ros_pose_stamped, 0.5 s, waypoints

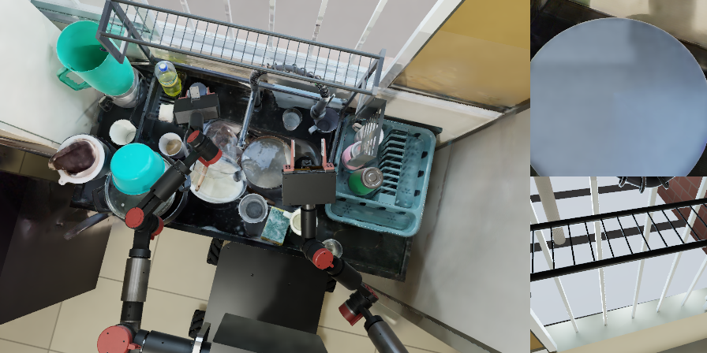R 586 27 428, 86 24 45, -26 96 -2, 70. L 747 412 121, 66 26 -71, 37 -93 1, 61. Camera 365 88 1422, 12 3 -99, 22 -97 0
right_pose: {position: {x: 0.5861, y: 0.0267, z: 0.4280}, orientation: {x: -0.077, y: 0.519, z: 0.108, w: 0.844}}
right_gripper: {position: 0.0700}
left_pose: {position: {x: 0.7470, y: 0.4116, z: 0.1214}, orientation: {x: -0.907, y: -0.176, z: -0.375, w: 0.069}}
left_gripper: {position: 0.0608}

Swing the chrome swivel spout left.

right_pose: {position: {x: 0.5861, y: 0.0267, z: 0.4280}, orientation: {x: -0.077, y: 0.519, z: 0.108, w: 0.845}}
left_pose: {position: {x: 0.7471, y: 0.4116, z: 0.1213}, orientation: {x: -0.907, y: -0.176, z: -0.375, w: 0.069}}
left_gripper: {position: 0.0700}
